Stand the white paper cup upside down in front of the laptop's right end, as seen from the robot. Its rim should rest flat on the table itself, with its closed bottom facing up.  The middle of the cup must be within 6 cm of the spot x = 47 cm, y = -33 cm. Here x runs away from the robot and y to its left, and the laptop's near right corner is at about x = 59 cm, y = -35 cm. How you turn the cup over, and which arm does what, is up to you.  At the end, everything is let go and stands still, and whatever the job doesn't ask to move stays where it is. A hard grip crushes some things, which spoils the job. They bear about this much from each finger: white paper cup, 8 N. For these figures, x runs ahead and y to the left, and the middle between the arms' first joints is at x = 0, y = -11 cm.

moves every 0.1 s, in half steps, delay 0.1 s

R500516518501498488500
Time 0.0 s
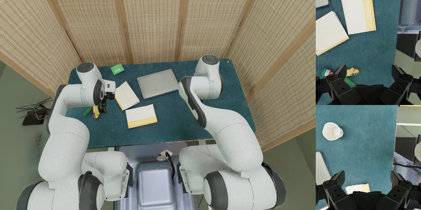C562 R549722376498600500508500400085e558639257 L425724367500600500509500400085e434638249

R501532534504496478500
R498550550505496470500
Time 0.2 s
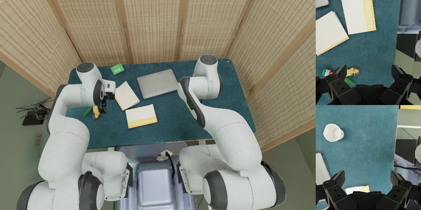C562 R549723377503600501509501400085e558638259 L425724367500600500509500400085e434638249

R500552552507498468500
R501532536504498478500
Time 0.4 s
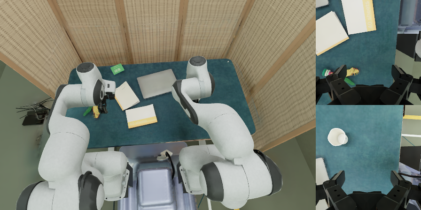C562 R549729382514599503511501401085e555635266 L425724367500600500509500400085e434638249

R497532536504498478500
R502538544506498472500
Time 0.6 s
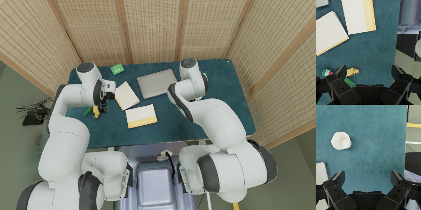C562 R549732386522598504512502401085e553633271 L425724367500600500509500400085e434638249

R495540538504496476500
R495542536504496478500
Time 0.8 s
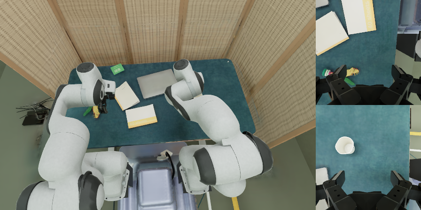C562 R548737390531595506513502401085e551632277 L425724367500600500509500400085e434638249

R504534543506498472500
R495536536506498478500
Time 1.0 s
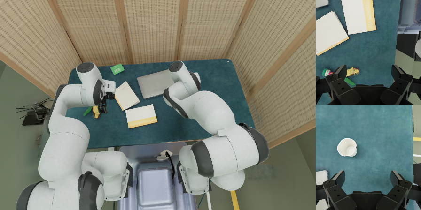C562 R549740393539592508515502401085e549631284 L425724367500600500509500400085e434638249

R495544536504498478500
R504538543506496470500
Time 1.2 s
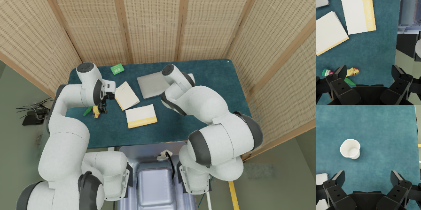C562 R548745398547588510516503401085e548630293 L425724367500600500509500400085e434638249

R495538532504498476500
R495542534504498478500
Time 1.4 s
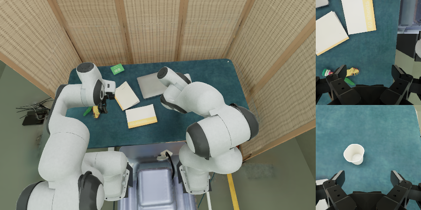C562 R547749400554583512518503402085e547630299 L425724367500600500509500400085e434638249

R507536539506496470500
R497560540507494464500
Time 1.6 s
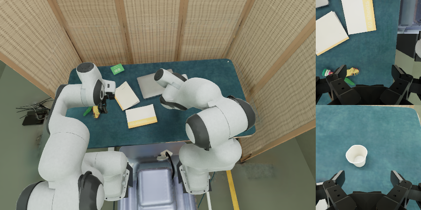C562 R548752403561578514519503402085e547632308 L425724367500600500509500400085e434638249

R497562536505496466500
R504526526506498478500
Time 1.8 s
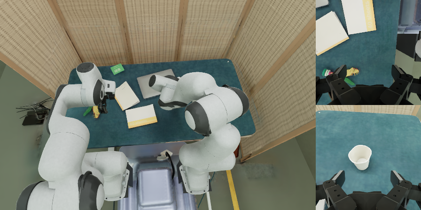C562 R548760407570569516521501402085e548635320 L425724367500600500509500400085e434638249

R500520518505498482500
R505522514504496480500
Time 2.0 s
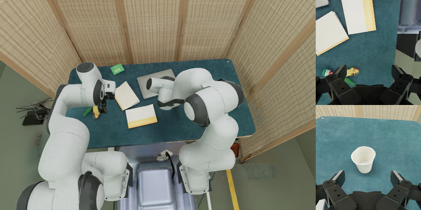C562 R548762409575564518522502402085e547638328 L425724367500600500509500400085e434638249

R505534514504498478500
R501526514503498486500
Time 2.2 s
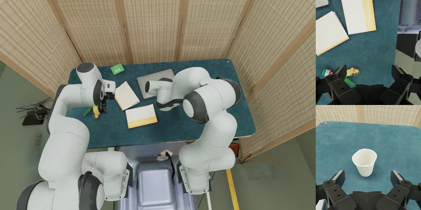C562 R549765410580557520523501403085e547640332 L425724367500600500509500400085e434638249

R503510512503498488500
R503510506503498490500
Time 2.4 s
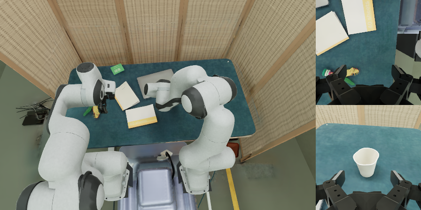C562 R549767411582553521524501403085e546643337 L425724367500600500509500400085e434638249

R504518504503498488500
R503518506503498490500
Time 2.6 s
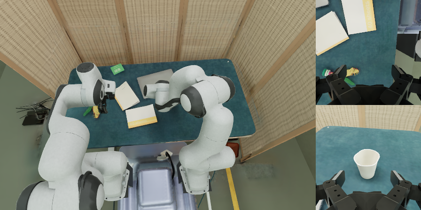C562 R549768411584550522525501403085e545644339 L425724367500600500509500400085e434638249

R503512506501500490500
R503512506501500490500
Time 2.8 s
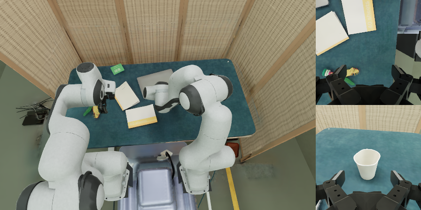C562 R550770412586546522525500403085e544646342 L425724367500600500509500400085e434638249

R503512506503498490500
R500508504
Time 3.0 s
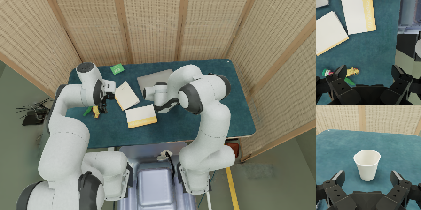C562 R550771412587544522525500403085e543648344 L425724367500600500509500400085e434638249

hold
hold
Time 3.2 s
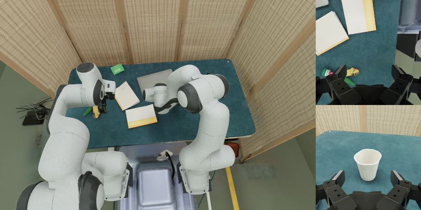C562 R550772412588542523526500403085e543649345 L425724367500600500509500400085e434638249

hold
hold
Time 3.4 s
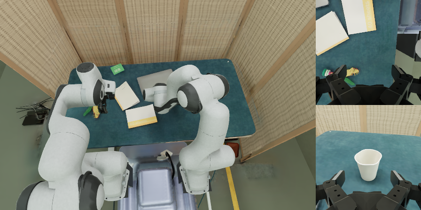C562 R550772413588542523526500403085e543649345 L425724367500600500509500400085e434638249

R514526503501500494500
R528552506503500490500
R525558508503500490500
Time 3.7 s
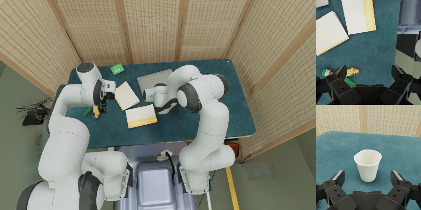C562 R552774413589540524526500403085e543651347 L425724367500600500509500400085e434638249

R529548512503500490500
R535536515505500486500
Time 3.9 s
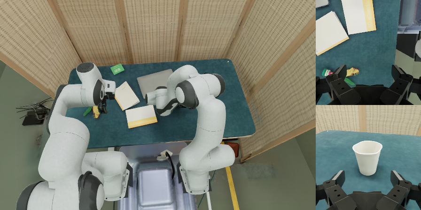C562 R556781414590536524526499403085e542657353 L425724367500600500509500400085e434638249

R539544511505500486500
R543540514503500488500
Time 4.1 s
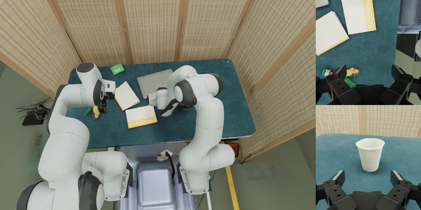C562 R560784414592532524525499403085e541659355 L425724367500600500509500400085e434638249

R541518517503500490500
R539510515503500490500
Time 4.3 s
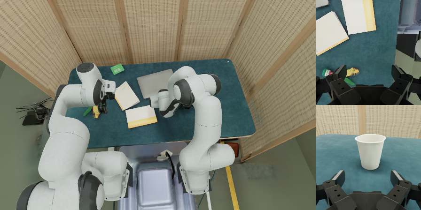C562 R564787416593527524525499403085e541664359 L425724367500600500509500400085e434638249

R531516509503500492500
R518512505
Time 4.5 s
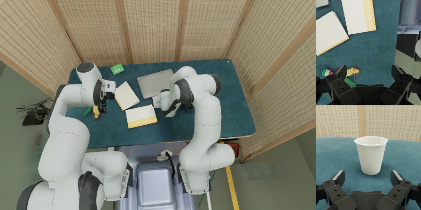C562 R569789417594524524525499403085e542665360 L425724367500600500509500400085e434638249

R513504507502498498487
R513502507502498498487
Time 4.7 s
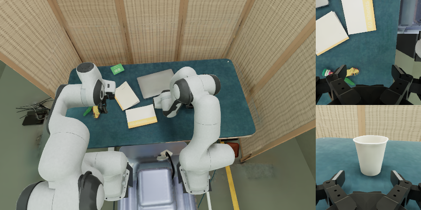C562 R570789417594523524525499403083e542667361 L425724367500600500509500400085e434638249

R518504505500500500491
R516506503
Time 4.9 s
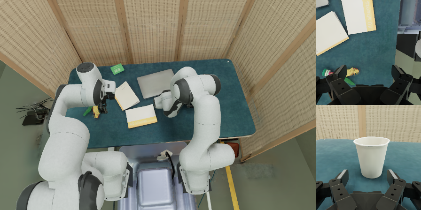C562 R572789418594522525525500403072e542667361 L425724367500600500509500400085e434638249

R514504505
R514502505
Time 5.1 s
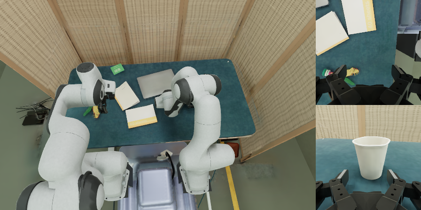C562 R574790418594522524525500403072e543667361 L425724367500600500509500400085e434638249

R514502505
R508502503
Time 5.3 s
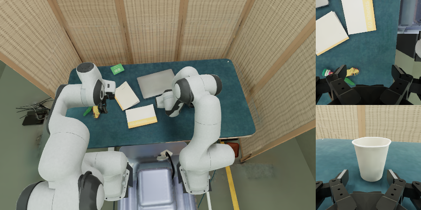C562 R575790419594522524525500403072e543667361 L425724367500600500509500400085e434638249

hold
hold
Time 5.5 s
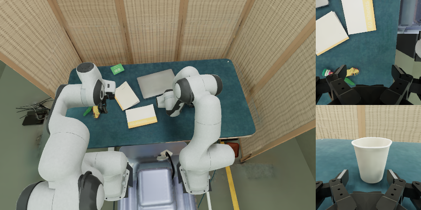C562 R576790419594522524525500403072e543667361 L425724367500600500509500400085e434638249

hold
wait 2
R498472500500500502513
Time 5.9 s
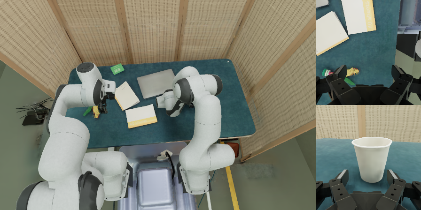C562 R576790419594522525525499403072e543666361 L425724367500600500509500400085e434638249

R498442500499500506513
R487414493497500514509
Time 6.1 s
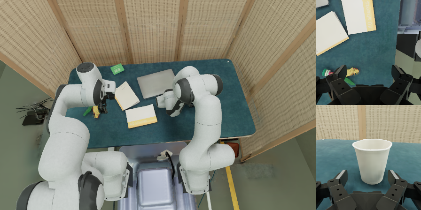C562 R576786419594523525526500403080e544664359 L425724367500600500509500400085e434638249

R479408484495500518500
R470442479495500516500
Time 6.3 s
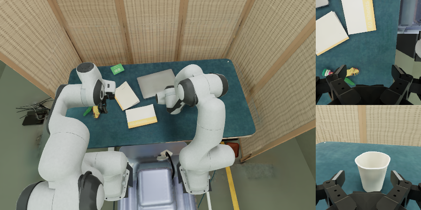C562 R574777419593529525526500403085e545655352 L425724367500600500509500400085e434638249

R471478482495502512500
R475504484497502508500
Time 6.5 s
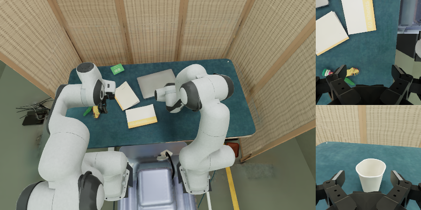C562 R570771416590535524526500403085e546649345 L425724367500600500509500400085e434638249

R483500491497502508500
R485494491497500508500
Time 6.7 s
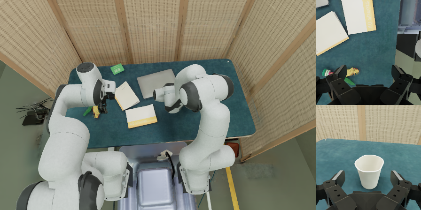C562 R568771416590537524526500403085e546648344 L425724367500600500509500400085e434638249

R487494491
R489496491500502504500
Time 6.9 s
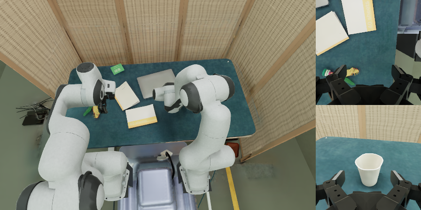C562 R567771415589539524526500403085e546647343 L425724367500600500509500400085e434638249

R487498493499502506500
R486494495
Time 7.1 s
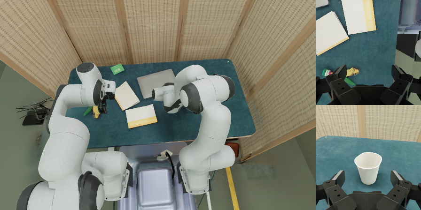C562 R565771414588540524526500403085e546646342 L425724367500600500509500400085e434638249

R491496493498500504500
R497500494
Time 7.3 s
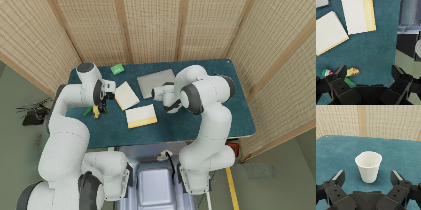C562 R564770414588542524526500403085e546645341 L425724367500600500509500400085e434638249

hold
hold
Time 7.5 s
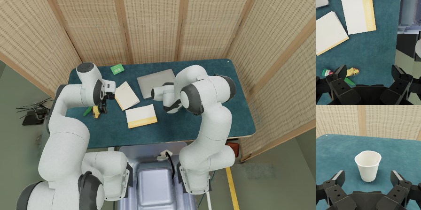C562 R564770413587542524526500403085e546645340 L425724367500600500509500400085e434638249

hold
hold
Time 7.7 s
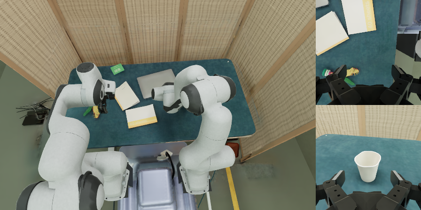C562 R564770413587542524526500403085e546645341 L425724367500600500509500400085e434638249

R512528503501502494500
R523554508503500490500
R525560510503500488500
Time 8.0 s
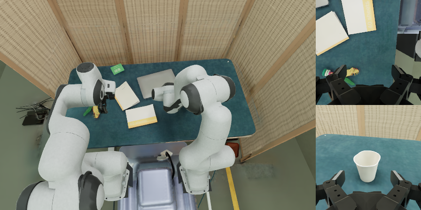C562 R566775413589539523525499403085e546649345 L425724367500600500509500400085e434638249

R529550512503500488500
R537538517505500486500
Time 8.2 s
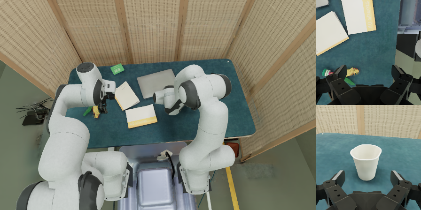C562 R569779414590537523525499403085e545653350 L425724367500600500509500400085e434638249

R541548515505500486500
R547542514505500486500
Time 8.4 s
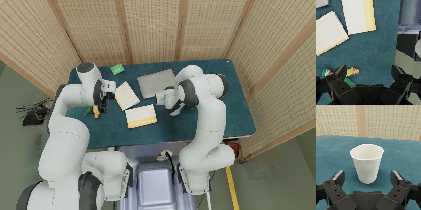C562 R573784415592532524525499403085e545657353 L425724367500600500509500400085e434638249

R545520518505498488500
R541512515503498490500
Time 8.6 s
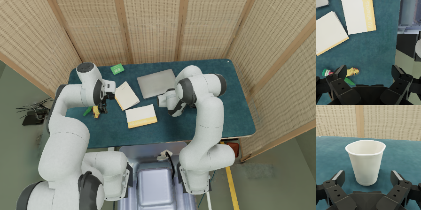C562 R578787416593528524525500403085e545661358 L425724367500600500509500400085e434638249

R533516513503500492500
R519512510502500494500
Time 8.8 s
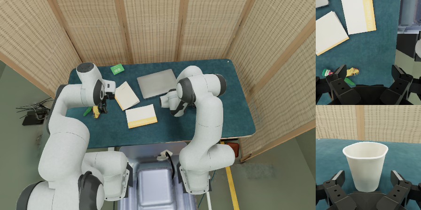C562 R582788418594525524525499403085e546663359 L425724367500600500509500400085e434638249

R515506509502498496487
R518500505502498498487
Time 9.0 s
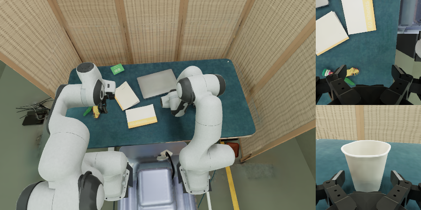C562 R584790419594523525525500403081e546665360 L425724367500600500509500400085e434638249

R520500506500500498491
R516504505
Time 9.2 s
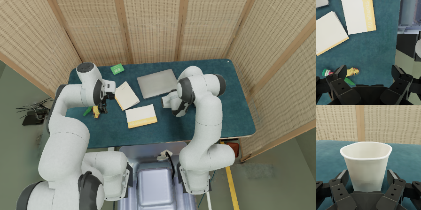C562 R586789419594522525525500403072e546665361 L425724367500600500509500400085e434638249

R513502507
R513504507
